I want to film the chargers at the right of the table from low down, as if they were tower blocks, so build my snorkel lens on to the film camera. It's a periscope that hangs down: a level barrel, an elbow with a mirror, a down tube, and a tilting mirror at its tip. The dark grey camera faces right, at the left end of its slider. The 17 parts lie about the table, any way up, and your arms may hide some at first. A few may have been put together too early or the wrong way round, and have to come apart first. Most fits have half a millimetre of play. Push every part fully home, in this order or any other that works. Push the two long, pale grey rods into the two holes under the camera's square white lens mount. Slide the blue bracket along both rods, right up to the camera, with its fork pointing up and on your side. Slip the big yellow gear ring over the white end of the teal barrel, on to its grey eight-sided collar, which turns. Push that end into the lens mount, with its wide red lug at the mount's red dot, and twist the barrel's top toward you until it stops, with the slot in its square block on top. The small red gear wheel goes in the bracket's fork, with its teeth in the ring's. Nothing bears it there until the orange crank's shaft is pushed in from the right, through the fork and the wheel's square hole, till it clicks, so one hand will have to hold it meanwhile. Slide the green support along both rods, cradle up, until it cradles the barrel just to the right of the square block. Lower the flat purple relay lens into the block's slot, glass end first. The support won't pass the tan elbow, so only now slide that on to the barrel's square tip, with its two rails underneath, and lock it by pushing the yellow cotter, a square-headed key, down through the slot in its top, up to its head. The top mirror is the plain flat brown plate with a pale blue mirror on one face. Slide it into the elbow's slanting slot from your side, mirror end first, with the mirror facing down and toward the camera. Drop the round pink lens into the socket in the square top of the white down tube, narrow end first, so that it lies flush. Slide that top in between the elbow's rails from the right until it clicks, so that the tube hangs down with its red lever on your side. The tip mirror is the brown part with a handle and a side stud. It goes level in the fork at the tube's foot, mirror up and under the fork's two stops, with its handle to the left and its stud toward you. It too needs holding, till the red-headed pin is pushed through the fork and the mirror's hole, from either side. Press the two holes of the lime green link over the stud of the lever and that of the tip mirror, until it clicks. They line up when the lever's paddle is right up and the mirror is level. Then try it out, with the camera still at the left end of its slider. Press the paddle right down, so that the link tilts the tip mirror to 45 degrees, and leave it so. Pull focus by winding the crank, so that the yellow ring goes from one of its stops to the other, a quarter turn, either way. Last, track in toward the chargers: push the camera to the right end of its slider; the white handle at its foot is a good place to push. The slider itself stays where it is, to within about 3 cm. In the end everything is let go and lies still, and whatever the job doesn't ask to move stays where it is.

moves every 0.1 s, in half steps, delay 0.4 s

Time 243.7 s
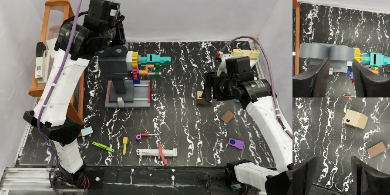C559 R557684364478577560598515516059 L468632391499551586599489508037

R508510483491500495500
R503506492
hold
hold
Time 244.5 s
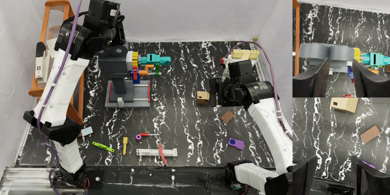C559 R562688358487583554599510509059 L468632391499551586599489508037

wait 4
R516508496492514505500
R533516488487530512500
R544526479482542516500
R543534467476548521500
R532536458475548525500
R525532455477548527500
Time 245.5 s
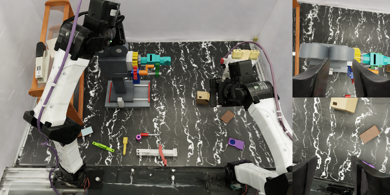C559 R564688358488584554599510507059 L468632391499551586599489508037

R521530455479550527500
R519528454479550527500
R517528456479550527500
R515528456477552527500
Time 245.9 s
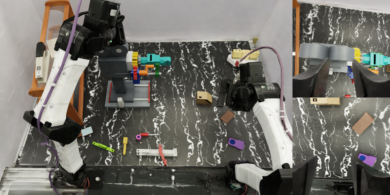C559 R572692355494587548597516484059 L468632391499551586599489508037

R513528456477552527500
R509526457477552527500
R509526457479552529500
R507526457479552529500
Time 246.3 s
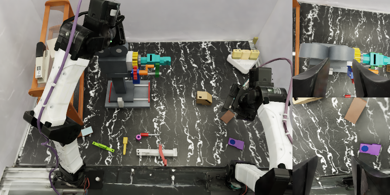C559 R577696350497591542589522459059 L468632391499551586599489508037

R505524457479552529500
R501522460479550529500
R499522460479550529500
R500522462477550529500
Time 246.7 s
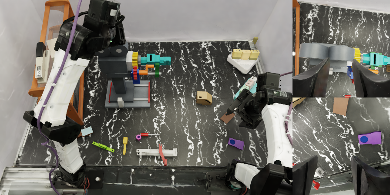C559 R581700345497594534573525437059 L468632391499551586599489508037

R500522462477552529500
R500522464475552529500
R498526464475552531500
R498528464474552533500
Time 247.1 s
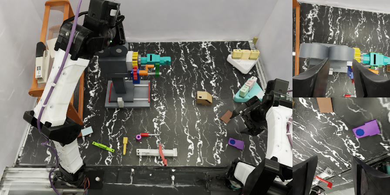C559 R584704340495596528553526419059 L468632391499551586599489508037

R498526466476552533500
R498524468476552533500
R501524470475552531500
R503526470475552531500
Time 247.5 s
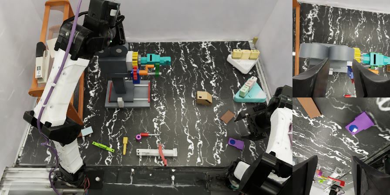C559 R587707336492597522529524407059 L468632391499551586599489508037

R509530469477554531500
R513530470479554531500
R503522477485540526500
R504518485488530519500
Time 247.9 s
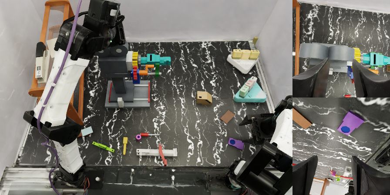C559 R590711333487598516503517402059 L468632391499551586599489508037

R505516491492522515500
R509518491491522513500
R507518489491520513500
R503516490491518513500
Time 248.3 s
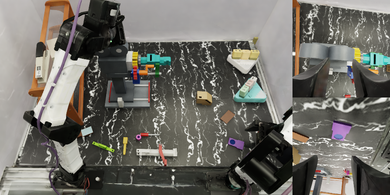C559 R594715329481597512479508403059 L468632391499551586599489508037

R503514490493516511500
R503514490493516511500
R503514488491514511500
R499512488491514511500
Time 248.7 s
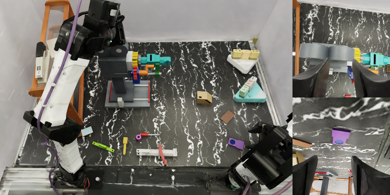C559 R597717328480597512471506404059 L468632391499551586599489508037

R493510491491510511500
R491506491493508511500
R489504491493506511500
R487504491493506511500
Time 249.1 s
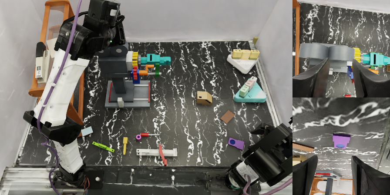C559 R600719328480597513466505406059 L468632391499551586599489508037

R487502491493506509500
R487502491495506509500
R487500491495504509500
R489500491495502507500
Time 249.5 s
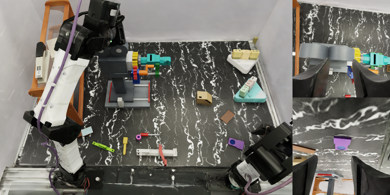C559 R601719328480597513465505406059 L468632391499551586599489508037

R491500495
R496498498
hold
hold
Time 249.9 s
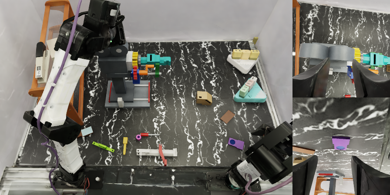C559 R600720327478597511463502407059 L468632391499551586599489508037

hold
hold
R494510503
R489520505
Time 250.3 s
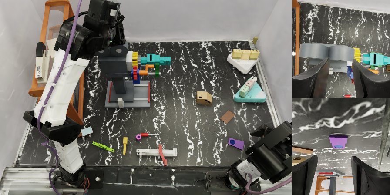C559 R599720327476596510462500407059 L468632391499551586599489508037

R485530506
R487534510
R494534515504500496500
R498532516503500494500
R502526516505500493500
R502522516505500493500
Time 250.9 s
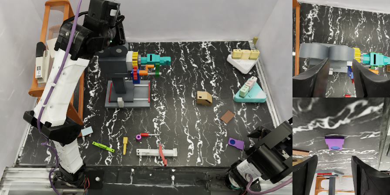C559 R597722326474596509462498407059 L468632391499551586599489508037

R502520514506500495500
R500520514504500496500
R500520514
R500520514
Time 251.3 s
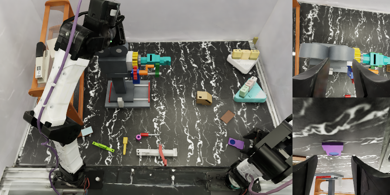C559 R594727326474596508462497407059 L468632391499551586599489508037

R500518514506500495500
R501514512506500495500
R503508512506500497500
R505504511506500497500
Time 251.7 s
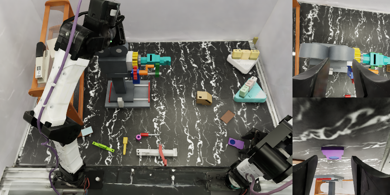C559 R593729327474596508462497408059 L468632391499551586599489508037

R505502511506498497500
R503502510
R503502510
R503502510
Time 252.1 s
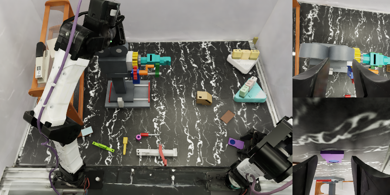C559 R593731327475596508462498408059 L468632391499551586599489508037

R501502508
R498500504
hold
hold
